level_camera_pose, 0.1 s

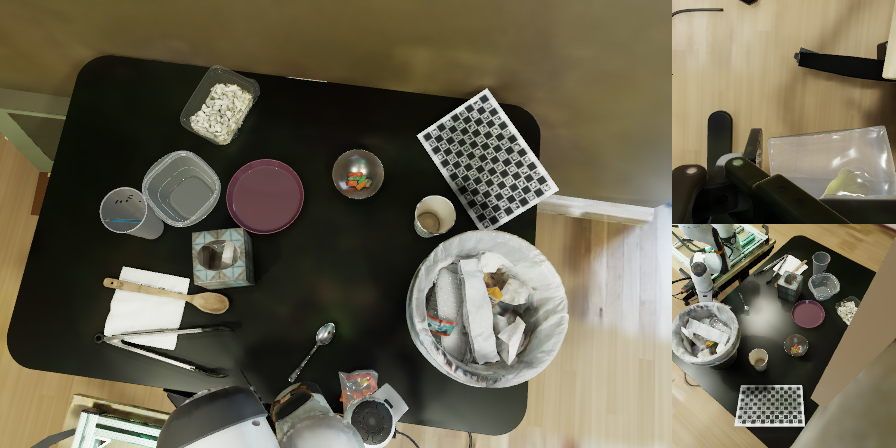R 47 1190 -204, -3 98 -20, -100 -1 10, 88. Camera 1188, 0 98 22, 100 0 0
R512797199497598480400499510088

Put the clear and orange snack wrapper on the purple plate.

R512798201498598483401500510088
